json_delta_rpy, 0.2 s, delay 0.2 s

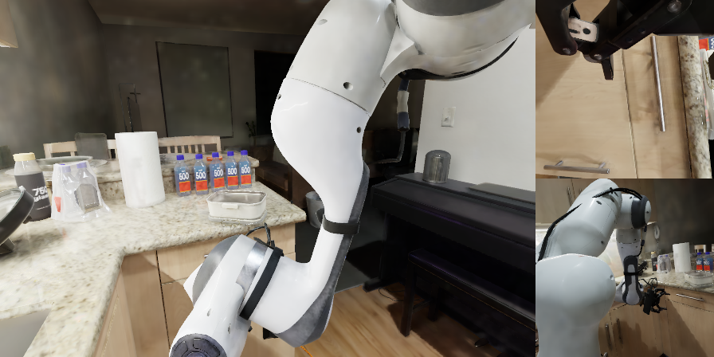R 616 193 -51, 82 -47 -34, 31 -15 94, 88. Camera 102 377 331, 87 -43 -24, -44 -90 -2

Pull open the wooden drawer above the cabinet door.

{"arm": {"position": {"x": 4.6, "y": 4.7, "z": -4.7}, "rotation": {"roll": -1.2, "pitch": -0.7, "yaw": 1.2}}}
